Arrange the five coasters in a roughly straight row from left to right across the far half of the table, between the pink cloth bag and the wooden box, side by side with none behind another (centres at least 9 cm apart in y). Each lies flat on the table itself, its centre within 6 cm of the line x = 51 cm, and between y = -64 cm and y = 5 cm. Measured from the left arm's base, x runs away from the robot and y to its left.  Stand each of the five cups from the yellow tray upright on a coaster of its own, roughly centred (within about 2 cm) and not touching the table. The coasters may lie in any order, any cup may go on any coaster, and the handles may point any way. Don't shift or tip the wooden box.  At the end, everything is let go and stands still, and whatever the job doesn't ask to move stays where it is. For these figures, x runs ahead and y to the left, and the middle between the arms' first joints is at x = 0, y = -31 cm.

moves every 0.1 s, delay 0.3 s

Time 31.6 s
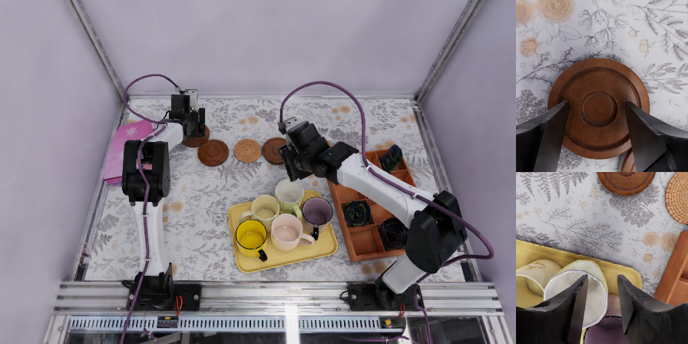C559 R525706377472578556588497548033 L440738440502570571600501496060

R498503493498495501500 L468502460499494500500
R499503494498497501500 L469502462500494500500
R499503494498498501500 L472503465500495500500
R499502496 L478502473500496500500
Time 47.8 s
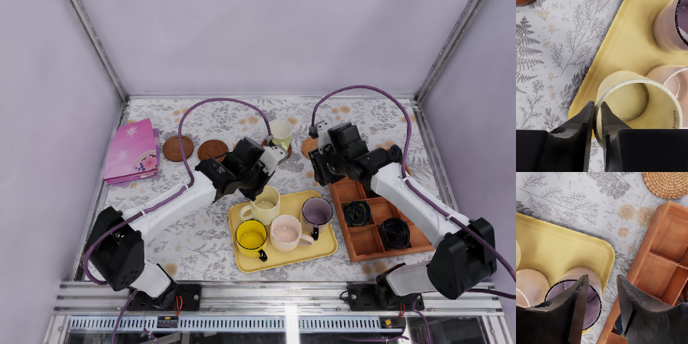C559 R544705372468578553586501551032 L501708363548578540564500423008

R510526477492502494500 L501501501
R511528475492502494500
R512527475492502494500
R512526477492502494500
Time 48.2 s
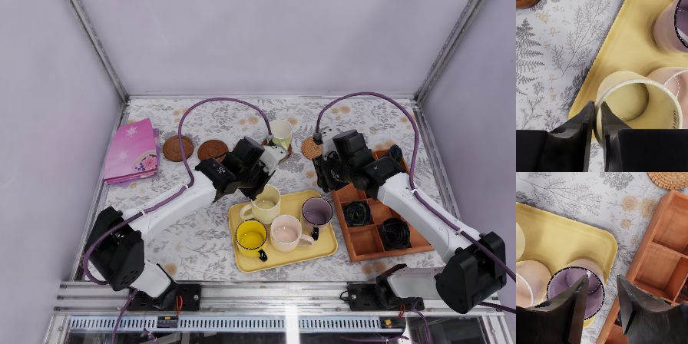C559 R545704368467577554586501551032 L502707363548578540564500423008

R512526478492503494500
R512527478491503493500
R511527479491503493500
R510526482491502493500
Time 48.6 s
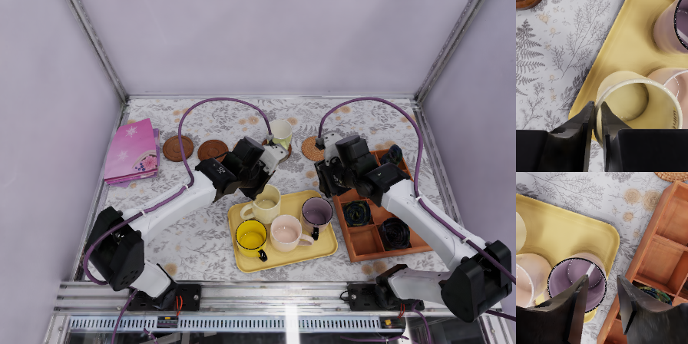C559 R546705364466577554586501552032 L502707363548578541564500423008

R510527484492502493500
R510527485492502493500
R509526486492502493500
R509525487492503494500
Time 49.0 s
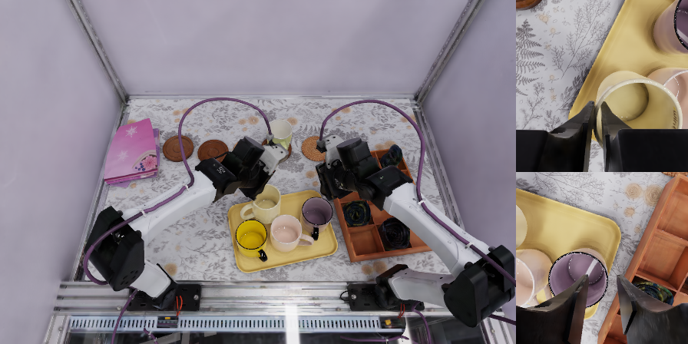C559 R546705362466577554586501552032 L502707364548578540564500423008

R508522489493502494500
R506516492495502496500
R503509496497501497500
R501505499
